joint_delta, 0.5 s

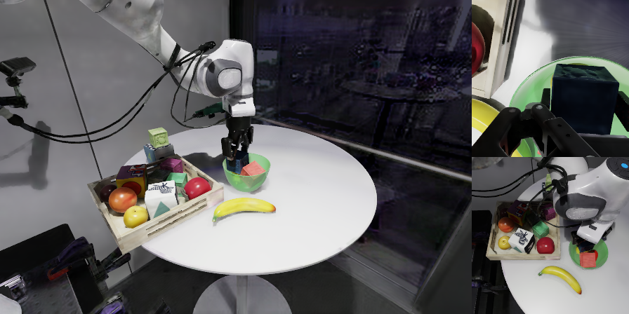R joints -3 28 3 -102 -1 130 81, 658 -8 87, 0 0 -100, 98 20 0, 63. Camera 194 -491 457, 60 64 -47, 73 -69 -1

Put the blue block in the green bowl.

R496491504494499496502501
